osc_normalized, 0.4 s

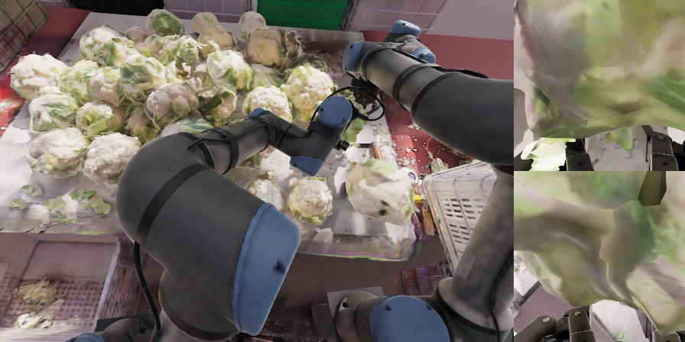R 654 -442 84, -20 23 -95, 77 64 -1, 40. L 544 -325 78, 34 -30 -89, -67 -74 -1, 44. Camera 76 5 760, 48 -9 -87, -10 -99 4

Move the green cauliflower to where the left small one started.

[-0.099, 0.171, -0.008, 0.002, -0.005, -0.031, 0.10, -0.088, 0.183, -0.007, 0.008, 0.000, -0.036, -0.01]
